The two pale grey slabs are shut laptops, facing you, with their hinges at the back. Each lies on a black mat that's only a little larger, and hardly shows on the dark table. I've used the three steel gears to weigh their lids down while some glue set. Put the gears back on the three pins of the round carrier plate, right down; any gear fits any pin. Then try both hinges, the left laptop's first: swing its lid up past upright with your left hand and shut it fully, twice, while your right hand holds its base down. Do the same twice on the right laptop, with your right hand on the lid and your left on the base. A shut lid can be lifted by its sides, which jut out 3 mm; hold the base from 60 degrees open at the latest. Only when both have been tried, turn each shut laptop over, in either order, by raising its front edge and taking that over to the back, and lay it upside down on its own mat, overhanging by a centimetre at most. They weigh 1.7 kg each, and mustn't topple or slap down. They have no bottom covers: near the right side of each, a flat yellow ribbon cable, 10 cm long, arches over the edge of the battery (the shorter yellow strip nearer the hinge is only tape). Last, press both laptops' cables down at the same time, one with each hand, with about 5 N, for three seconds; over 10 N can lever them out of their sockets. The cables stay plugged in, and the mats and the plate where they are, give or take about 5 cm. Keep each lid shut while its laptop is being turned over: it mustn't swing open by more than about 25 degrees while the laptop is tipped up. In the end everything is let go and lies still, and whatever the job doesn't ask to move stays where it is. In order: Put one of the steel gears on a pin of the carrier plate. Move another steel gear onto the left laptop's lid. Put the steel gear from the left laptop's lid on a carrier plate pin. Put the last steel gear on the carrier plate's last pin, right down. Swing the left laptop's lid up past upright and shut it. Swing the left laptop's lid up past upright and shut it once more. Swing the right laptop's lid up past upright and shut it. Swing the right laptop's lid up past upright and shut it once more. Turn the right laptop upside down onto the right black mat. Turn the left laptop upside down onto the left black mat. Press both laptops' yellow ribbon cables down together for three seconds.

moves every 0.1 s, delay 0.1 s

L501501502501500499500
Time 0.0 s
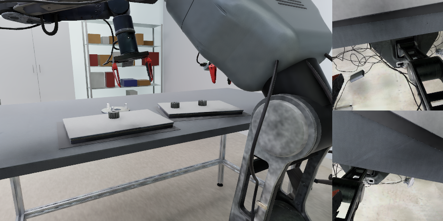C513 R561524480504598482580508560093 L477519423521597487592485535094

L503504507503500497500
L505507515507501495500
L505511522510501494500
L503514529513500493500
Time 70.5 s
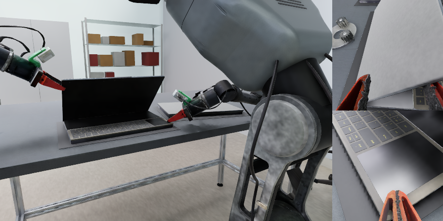C513 R504557450413549504505500600000 L416522431567550555553520417043

R506514504501501496500 L493494516500499501492
R507514505500501496500 L492495517500499501500
R507514505500502495500 L492496516
R507514504500502495500 L493495516
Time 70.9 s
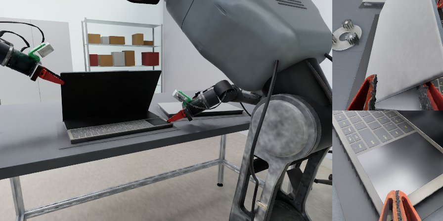C513 R504557450413549504505500600000 L414518435567550555554519418034

R507514505500502495500 L493495516499500501500
R507513504500501495500 L495498512
R507513504500501496500 L494499512499501500492
R507513504500502496500 L493500513498500500492
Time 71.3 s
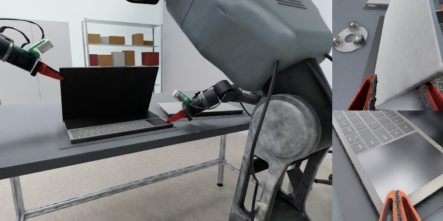C513 R504557450413549504505500600000 L412515439567550554554517417032

R507513504500502495500 L491500517498500500495
R507513504501501495500 L491501517
R507513504501501496500 L491501517498500501500
R507513504500502496500 L490502516
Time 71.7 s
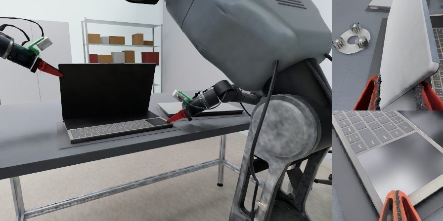C513 R504557450413549504505500600000 L409513444569549553554514417027

R507513504500502496500 L490502516498500501500
R507513504500502495500 L492503513
R507513504500501495500 L491505513498499502500
R507513504500501496500 L491507513497499501500
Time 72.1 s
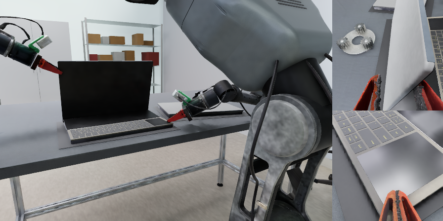C513 R504557450413549504505500600000 L407512449570550552554512417027

R507513504500501496500 L490507515497500501500
R507513504500502496500 L489508516497500501500
R507513504500502496500 L489509516497500501500
R507513504501501495500 L488509516496499501500
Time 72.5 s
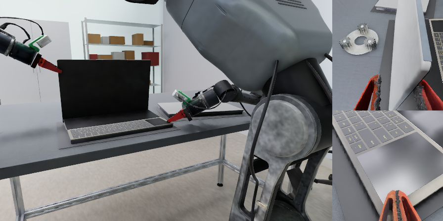C513 R504557450413549504505500600000 L404511453571549550553509416027

R507513504501501495500 L488510515496499502500
R507513504500502496500 L490510511497499502500
R507513504500502496500 L491511510497500502493
R507513504500501495500 L490513511496500502493
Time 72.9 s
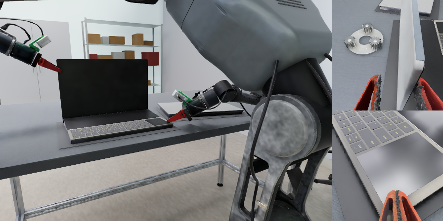C513 R504557450413549504505500600000 L402511458572549549554505416026

R507513504500501495500 L488514514496499502500
R507513505500502496500 L488514513497499502500
R507513504500502496500 L488515512496499502500
R507513504501501496500 L489516511496500501500
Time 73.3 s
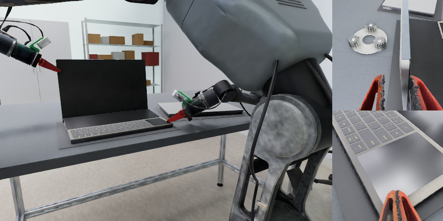C513 R504557450413549504505500600000 L399512464573549548554503416021

R507513504501501495500 L488516512496500502500
R507513504500501495500 L490515508496499502500
R507513504500502496500 L492515504497499503500
R507513504500502496500 L494514501497500503500
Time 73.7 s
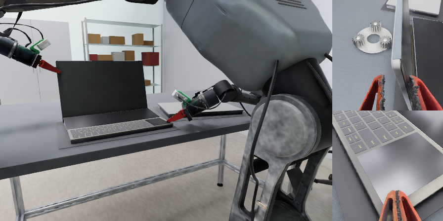C513 R504557450413549504505500600000 L396513469573549547554500416021

R507513504500502496500 L498512495498500503500
R507513504500501495500 L502511488498501503500
R507513504500501495500 L504510483498501502500
R507513504500501496500 L506509479497501502500
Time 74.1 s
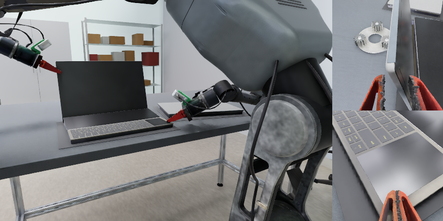C513 R504557450413549504505500600000 L397513469573550547554501416020

R507513504500502496500 L505508478497500502500
R508513504500502496500 L506508476496501501500
R508513504501501496500 L508507473496503500500
R507513504501501495500 L508508474496503501500
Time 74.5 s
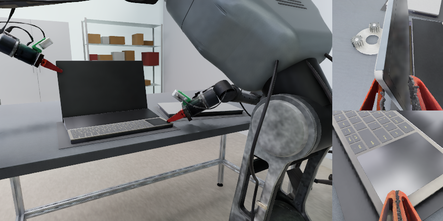C513 R504557450413549504505500600000 L400512466572550549555502416020

R507513504500501495500 L508510474497503501505
R507513504500502496500 L509511473498503502505
R507513504500502496500 L509513473498502502500
R508513504500502496500 L510514471497503502500
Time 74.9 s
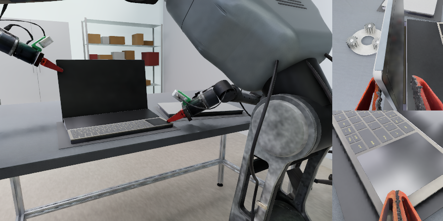C513 R504557450413549504505500600000 L402511461571550549555504417025

R508513504500501495500 L510514472497503502500
R507513504501501495500 L510515471497503502500
R507513504500501495500 L510516471497503502500
R507513504500502496500 L510517472497503502500
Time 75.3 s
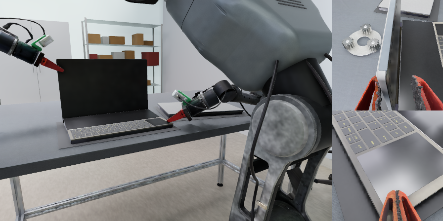C513 R504557450413549504505500600000 L405511456571549551555506417026

R508513504500502496500 L509518472497503502511
R508513504500502495500 L509518472497503502511
R508513504500501495500 L509519472496503502506
R508513504500501495500 L509519471496502502500
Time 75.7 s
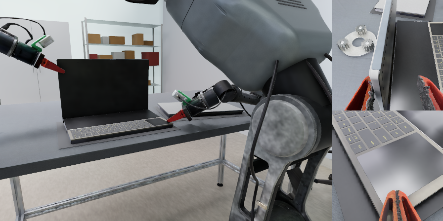C513 R504557450413549504505500600000 L408511451571549551555508417037

R508513504500502495500 L509519471496502502500
R508513504500502496500 L509519471496503502500
R508513504500502496500 L508518472496503503500
R508513504500501495500 L508518473496502503500
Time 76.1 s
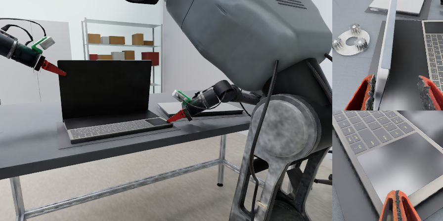C513 R504557450413549504505500600000 L411513446571549551555509417037

R508513504500501495500 L508519473496502503514
R508513504500501496500 L508519473496502502514
R508513504500502496500 L507520474497502502507
R508513504500502495500 L507520473497502502500
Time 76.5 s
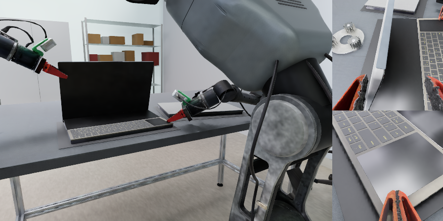C513 R504557450413549504505500600000 L414515441570549552555510417050

R508513504501501495500 L507520473496502502500
R508513504501501495500 L507520474496502503500
R508513504500502496500 L507519474496502503500
R508513504500502496500 L507519474496502502500
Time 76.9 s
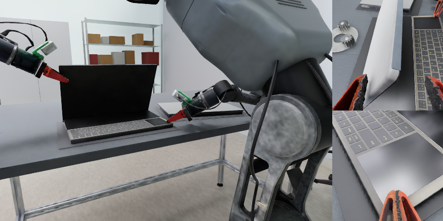C513 R504557450413549504504500600000 L417518436570549552555510417051

R506510504500501496500 L506519475497502502513
R505508503500501497500 L506520476497502502513
R504506502 L506520476497502503508
R503503502500501498500 L506521476497502503500
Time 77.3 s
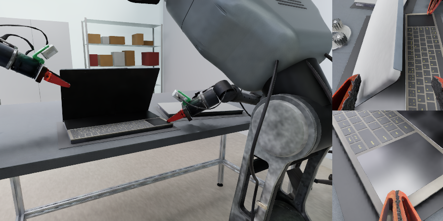C513 R504557450413549504505500600000 L420521431570549552554511417063

R502501501500500499500 L506520476497501502500
R501499500500500500500 L506520477496501502500
R499497500500500501500 L506520477496501502500
R499495500 L505519478497502502500
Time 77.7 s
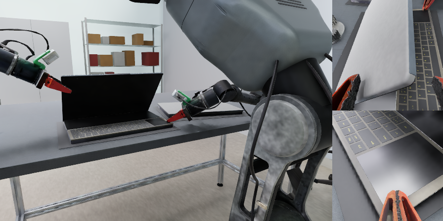C513 R504557450413549504505500600000 L422525427570549552554511417064

R503494500 L505519478497502502512
R508494500 L505520479498502502512
R512495500 L505521479498501502507
R513495500 L505521479497501502500
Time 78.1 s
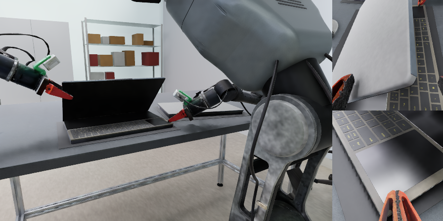C513 R506557450414550505505500600000 L424529423570549552554512417075

R512494500 L505521479497501502500
R512494499 L505520480497502502500
R512493499 L505520479497502502500
R511493499 L506519480497502502500
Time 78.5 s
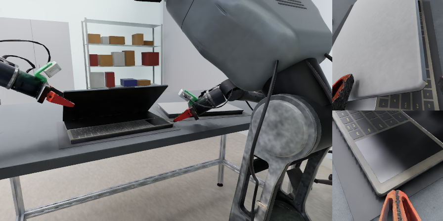C513 R511557451414551505506500600000 L426533419569549553554513417076

R508494499 L506520480497502502500
R504495499 L505521481497502502500
R502495498 L505522482497502501500
R501495498 L505521483498502501500
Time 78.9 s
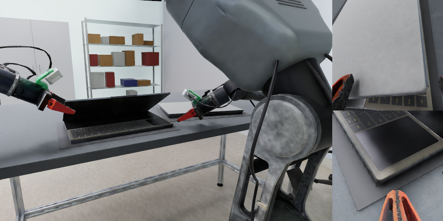C513 R514557451414551505506499600000 L428538416568550553555513417076

R501495498 L505521483498502501500
R501495498 L505521483497502501500
R501495498 L505522483497502501500
R501495498 L504520484498502501500
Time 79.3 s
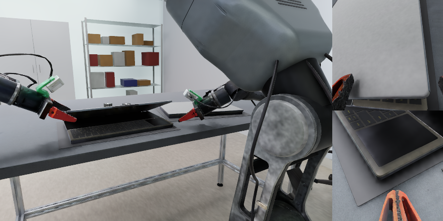C513 R515557451414551505506499600000 L429543414568550553555513417076

R500495498 L504520484497503501500
R499494498 L503521485497503501500
R498494498 L503522485498502502500
R498494498500499503500 L503522486498502501500
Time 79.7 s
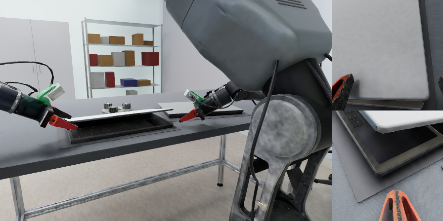C513 R516557451414551505506499600000 L430549412569550553554513417076

R499496499 L503522485497502501500
L502522485497502501500
L502521485497502502500
L502519486498502502500
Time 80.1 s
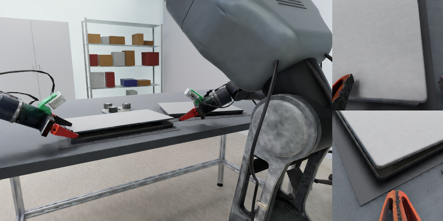C513 R515556451413549505505499600000 L430555411568551553555512417076

L500518486497502503500
L498518485495502504500
L496517485495501505500
L496519484495501505500
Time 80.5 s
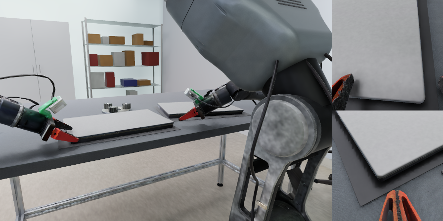C513 R515556451413549505505499600000 L430557411568551553555512417076

L496519484495501506500
L495520484495501506500
R500486500 L485501488500502507500
R500472500 L474481492505502508500
R499465500 L467464496509502508500
R498464502 L467454497511503506500
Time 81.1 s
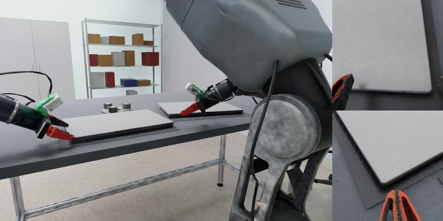C513 R516549450413549504505500600000 L426553411566551555554520418076

R497477502 L480474495506502504500
R497490502 L491494492501501503500
R498499501 L500504490499502502500
L501505490498503501500
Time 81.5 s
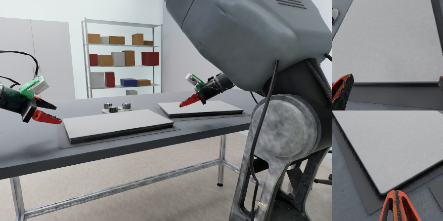C513 R516542451413549504505500600000 L418542413564548560553529420076

L501505490498502501500
L501506490498502501500
L501504492
L500503495
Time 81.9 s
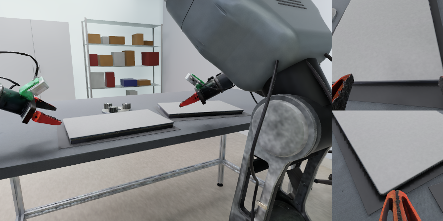C513 R515542451413549505505500600000 L418543412564549559552529420076

L500501497
hold
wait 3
L500505502
L500511505
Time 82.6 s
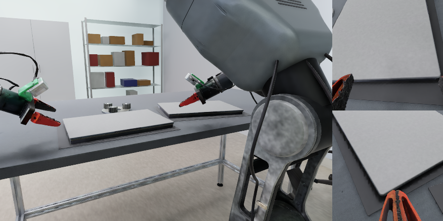C513 R515542451413549505505500600000 L418544411564550558551529419076

L501515507
L502515508501501499500
L500515508
L500515508
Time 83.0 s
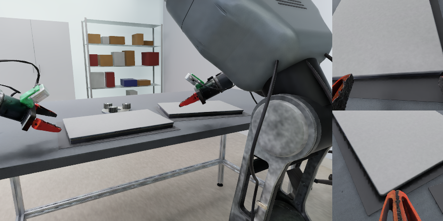C513 R515542451413549505505500600000 L418549412565550558550529418076

L501512507
L503512505
L503513504
L504515503
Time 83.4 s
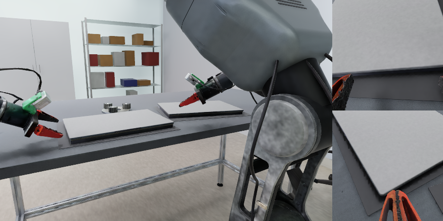C513 R515542451413549505505500600000 L418554414565550558550529418076

L504515503
L503511503
L503506503
L502502503
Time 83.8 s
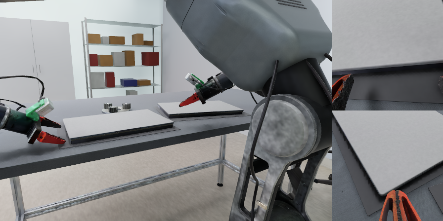C513 R515542451413549505505500600000 L419558414565549557550529418076

L507502505
L512501508500501499500
L514501509
L512500508
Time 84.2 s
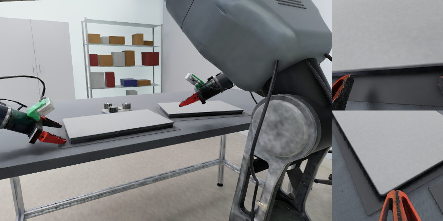C513 R515542451413549505505500600000 L420558415565550557550529418076

L508499506
L505492505501500497500
L505485505502500496500
L504476506502500497500
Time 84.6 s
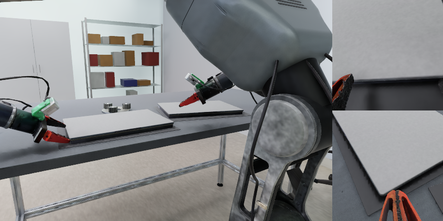C513 R515542451413549505505500600000 L422558416566549557550528418076

L503468507501500497500
L503468508502500497500
L502471509503500497500
L503480508502499496500
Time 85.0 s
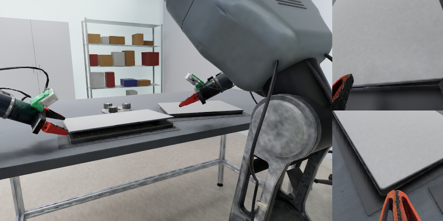C513 R515542451413549505505500600000 L422551416566550556549528418076

L503485507502499496500
L502494506501499498500
L501500506500499500500
L500504505500499501500
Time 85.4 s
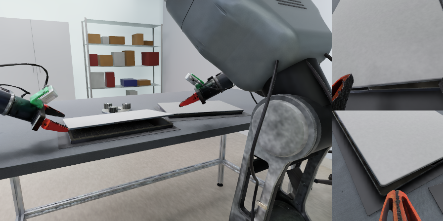C513 R515542451413549505505500600000 L422550416566550556549528418076

L503505507
L506506508
L505502508
L504498505
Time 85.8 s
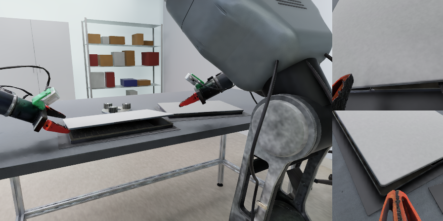C513 R515542451413549505505500600000 L422551418565550557549529418076

L502485505500499498500
L502473507500499497500
L500464510500500496491
L498460512501500496491
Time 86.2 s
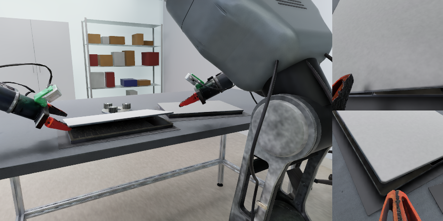C513 R515542451413549505505500600000 L423548419565552556550527417075

L497461515501499497488
L495462518501498497492
L496473516502498498495
L498485512
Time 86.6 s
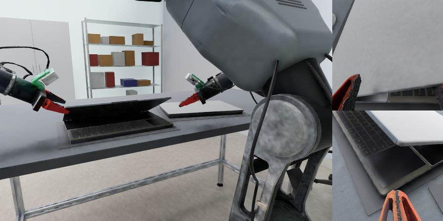C513 R515542451413549505505500600000 L421537421567551554550524417063

L500491509
L500492509
L500492509
L500492509
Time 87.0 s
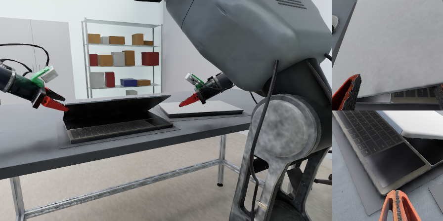C513 R515542451413549505505500600000 L421536422566551554549525417062

L500493508
L501496507
L501496506
L501496506
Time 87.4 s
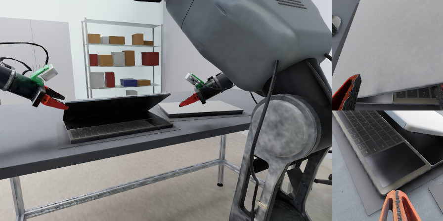C513 R515542451413549505505500600000 L421535422566551555550525417062

L502497506
L502498505
L502498505
R497505500 L501496506501500499495
R494510499 L501495507500500499495
R493513499 L500494508
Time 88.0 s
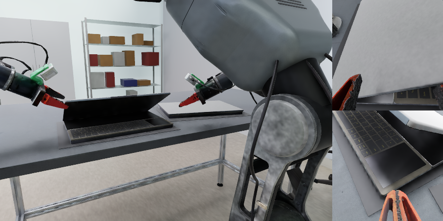C513 R515543451413549504505500600000 L421534422566550555550524417060

R492514499 L500494508
R493514499 L500495508
R492514499 L500495508
R492514499 L500495507
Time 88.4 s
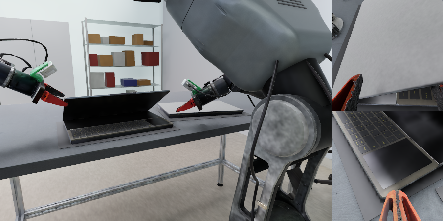C513 R512548451413549504505499600000 L420532423567551555550524417059

R493512499 L500495507
R491510498 L500495508501499499495
R489509498 L500495508500499499495
R486508498 L500494509
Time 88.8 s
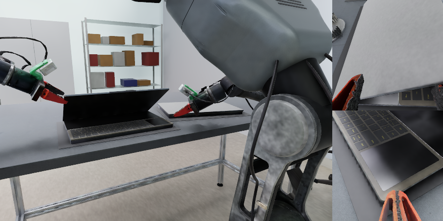C513 R509553450413549505505499600000 L420531424567550555551523417057

R485507499 L499494509
R487506499 L500494509
R492509499499500499500 L499492510501500499495
R496513500 L497490512500500499495
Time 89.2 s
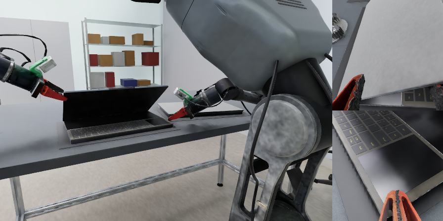C513 R505556450413549505505499600000 L419529425567550555551523417055

R500512502500500497500 L496488514500500499490
R503511503500501497500 L496489515501500500492
R506513504500502496500 L495490516500500500495
R508514505500502495500 L495491516
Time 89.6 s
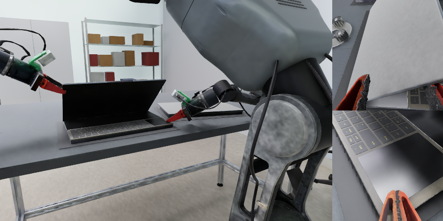C513 R503557450413549504505500600000 L417524428567550554552521417046

R507514504500501495500 L494492517501500501486
R507514504500501495500 L494492517501499500486
R507514504500502495500 L493493518500499500491
R508513504500502496500 L493494518
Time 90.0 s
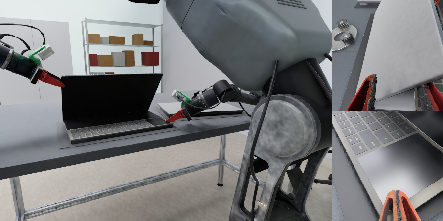C513 R503557450413549504505501600000 L416520432568550554552519417034

R508513504500502496500 L493495518
R508514504501501496500 L493495518500500501500
R507513504501501496500 L493495517
R508513504500501496500 L495497514
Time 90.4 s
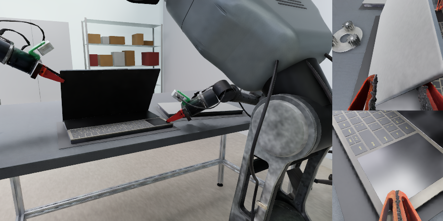C513 R503557450413549504505501600000 L413517437568550554553518417033

R508513504500501496500 L494499514499500501493
R508513504500501496500 L493499515498500500493
R508513504500502495500 L492498519499500500495
R508513504500502495500 L492500519
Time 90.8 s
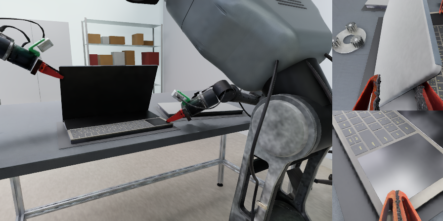C513 R503557450413549504504501600000 L411514440569550553553516416028

R508513504500502495500 L492501519499500501500
R508513504500501496500 L491501518498500501500
R508513504500501496500 L491501518498500501500
R508513504500501496500 L492502515
